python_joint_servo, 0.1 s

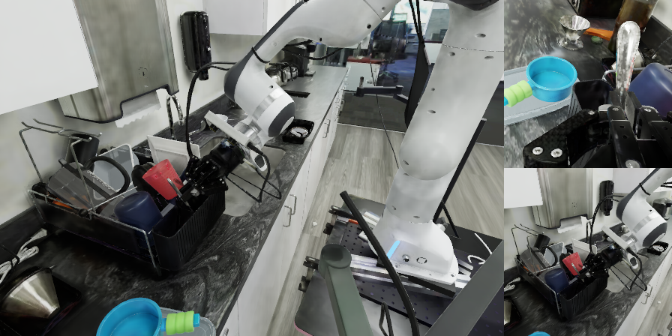R joints -13 -1 32 -145 108 132 24, 476 309 359, 31 86 -40, 95 -25 19, 12. Camera 94 670 741, 42 -74 -53, -87 -49 0
arm.servo_j([-0.220, -0.009, 0.555, -2.526, 1.888, 2.296, 0.422])
arm.gripper.move(0.012)

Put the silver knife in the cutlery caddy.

arm.servo_j([-0.220, 0.016, 0.556, -2.517, 1.900, 2.313, 0.406])
arm.gripper.move(0.000)
